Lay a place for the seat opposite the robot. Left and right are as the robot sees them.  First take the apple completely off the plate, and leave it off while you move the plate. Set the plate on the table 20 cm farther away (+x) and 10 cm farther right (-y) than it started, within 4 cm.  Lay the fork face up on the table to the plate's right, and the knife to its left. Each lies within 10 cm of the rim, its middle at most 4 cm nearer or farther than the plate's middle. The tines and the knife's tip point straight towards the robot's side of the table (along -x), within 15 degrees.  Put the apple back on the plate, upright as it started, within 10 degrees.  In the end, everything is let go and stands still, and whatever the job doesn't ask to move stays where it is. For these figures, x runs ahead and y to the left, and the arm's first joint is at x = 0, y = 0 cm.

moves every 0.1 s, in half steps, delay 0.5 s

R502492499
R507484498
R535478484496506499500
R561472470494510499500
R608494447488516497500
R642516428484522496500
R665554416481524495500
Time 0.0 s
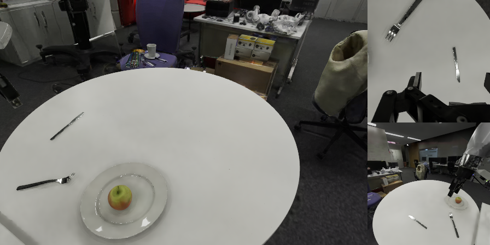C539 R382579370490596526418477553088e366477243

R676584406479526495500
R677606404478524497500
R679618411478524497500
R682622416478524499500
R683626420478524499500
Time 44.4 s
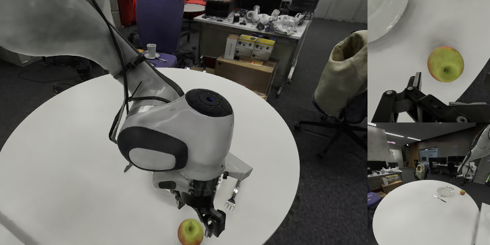C539 R505628311499600499568500427088e413490310

R504504501
R504502501
R504502501
R504502501
R504502499
R504502499
R504502499
R504502499
R504502499
R504504499
R504504499
R502504499
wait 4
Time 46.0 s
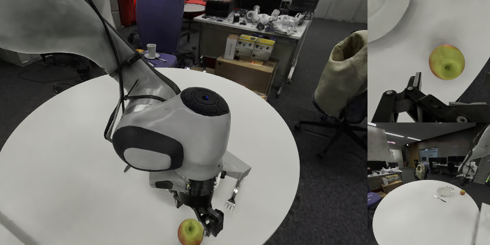C539 R504627312499600500568500427088e412489309

R498500500
R496500499
R493512496
R491522494
R490548491
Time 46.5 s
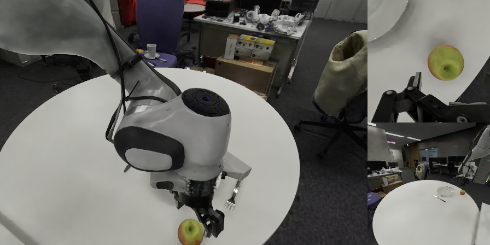C539 R505628311499600500568500427088e413489310

R492570492
R494584492
R496588493
R501578496
R504564499
R508544500
R510528502
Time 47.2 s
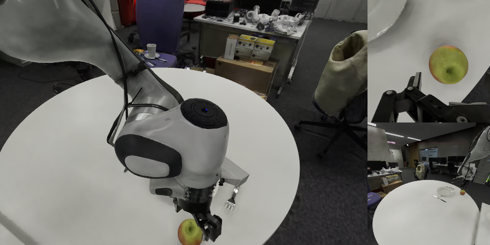C539 R503635311499600501567501426088e416492312

R508514502
R507506504
R505502503
R503500503
R503502503
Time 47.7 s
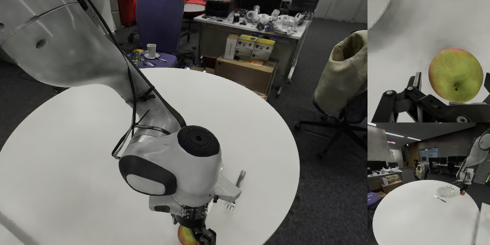C539 R502647310498600499567500426088e421499316

hold
hold
hold
hold
hold
hold
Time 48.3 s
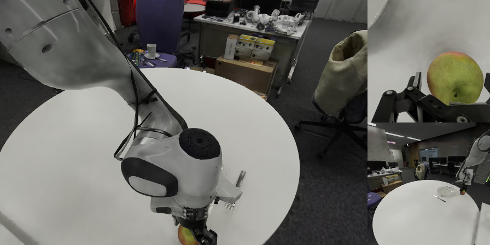C539 R503647310499600499568500426088e422500317

hold
R498498501500500500460
R498498500500500500460
R498498500500500500460
R498498500500500500460
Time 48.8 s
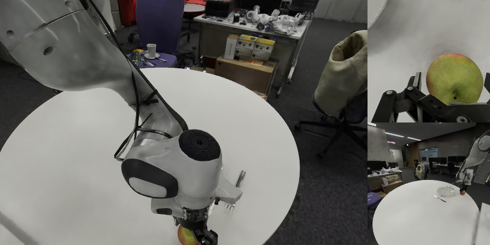C539 R503648310499600500568500427088e422500316

R498498500500500500460
R498500500500500500460
R498486500500500500460
R498472500500500500460
R498440501
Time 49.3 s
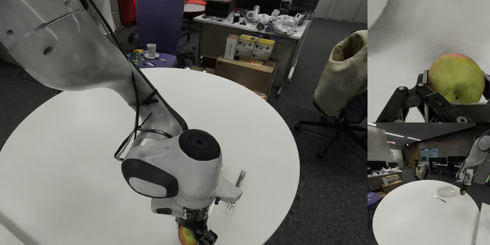C539 R504648310499600500568500427067e422500316

R495410503
R487406526500496502490
R477416550501492504490
R470446585500484506490
R470470610499478506490
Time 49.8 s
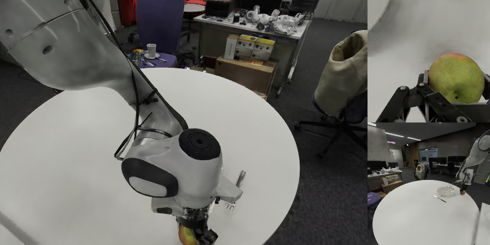C539 R505646311500600500568500427067e421498315

R474488628497472505490
R481496642495470505490
R488498647493468504490
R495502645493468504490
R499508642491468504490
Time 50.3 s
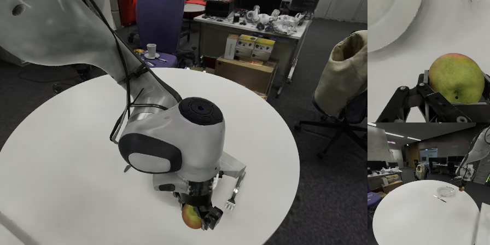C539 R505633321502600502574500433067e415493314

R502512639491470502490
R504524625489472501490
R503534610489476501490
R506552576489482503490
R507566547489488503490
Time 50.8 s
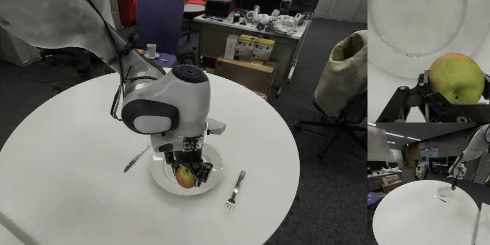C539 R501631350501600504587501451066e411495319

R508568518489494503490
R507566504491496504490
R508552500493500502490
R508538500
R508524502
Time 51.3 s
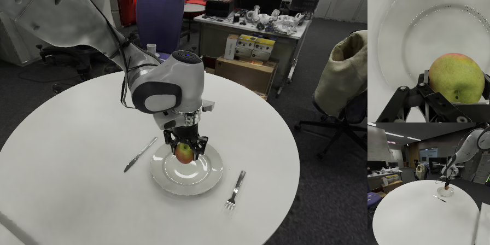C539 R501635370501600504594500465066e412502326

R507514504
R507512506
R505510505
R503512503
R502510500
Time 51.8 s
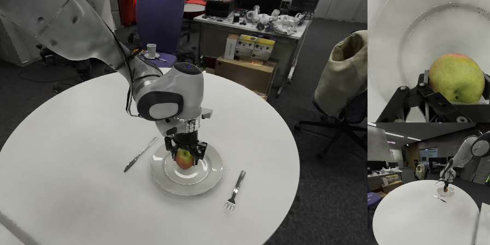C539 R501643370500600500594500466066e414508330

R500506500
hold
hold
R498496500
R496496499
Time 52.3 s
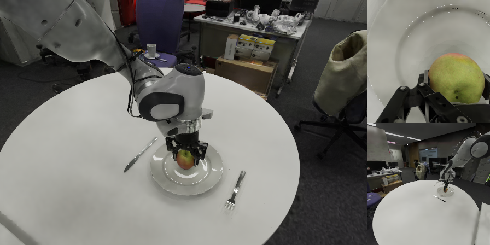C539 R502644371500600500594500466066e414509331

R496498499
R496498499
R496498499
R498496500
R499496498
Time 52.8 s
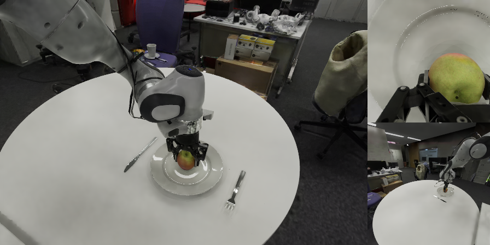C539 R502645371501600500594499466066e415510331

hold
hold
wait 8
R499500498500498500522
R499500498500498500522
R499486498500498500522
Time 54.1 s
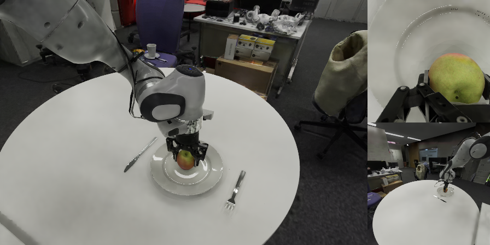C539 R502644371500600500594500465066e415510331

R499470498500498500515
R497426497500498500507
R497388495
R488356491
R476338488
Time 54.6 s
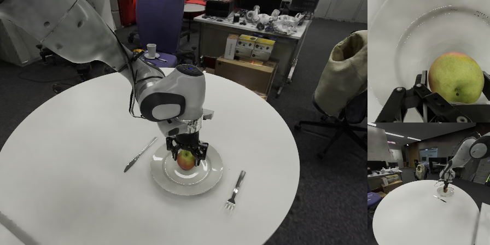C539 R502644371500600500594500465081e414508330

R458344477
R444354467
R448394470
R454428478
R468466488
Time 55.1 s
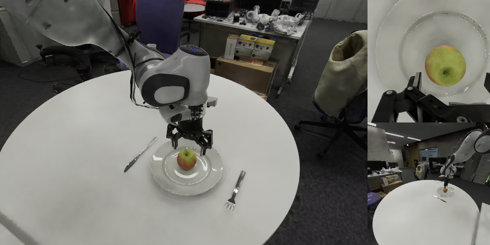C539 R503625371500600500594500467088e411500325

R481490493
R490502500
R496504501
R499502504
R503500505
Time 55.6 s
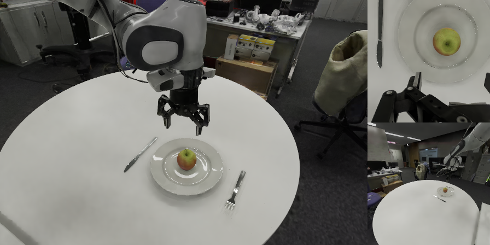C539 R497604366499600501594501467088e403487314

R507498504
R508500502
R510500502
R508500502
R506502501
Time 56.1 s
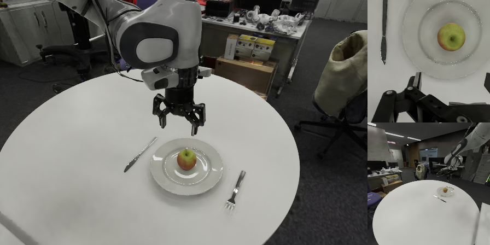C539 R495604366499600500594501466088e402486313

R504502501
hold
hold
hold
hold
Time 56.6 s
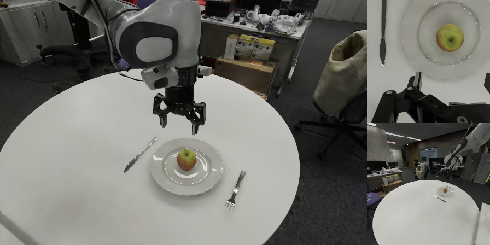C539 R496604366500600500594500466088e402486313

hold
hold
hold
hold
hold
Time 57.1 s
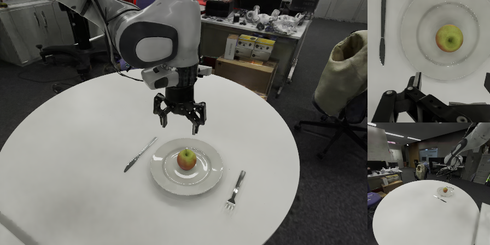C539 R496604366500600500594500466088e402486313

hold
hold
hold
hold
hold
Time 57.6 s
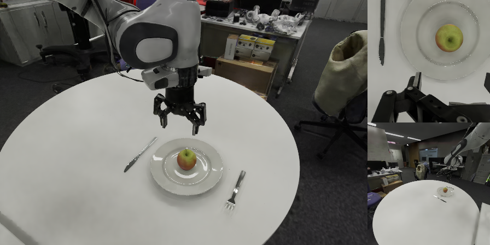C539 R496604366500600500594500466088e402486313

hold
hold
hold
hold
hold
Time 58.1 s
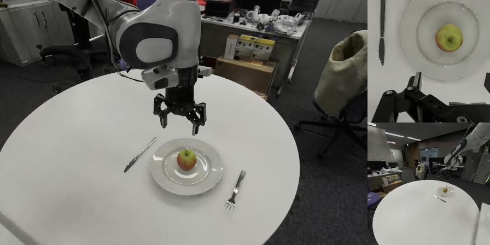C539 R496604366500600500594500466088e402486313

done
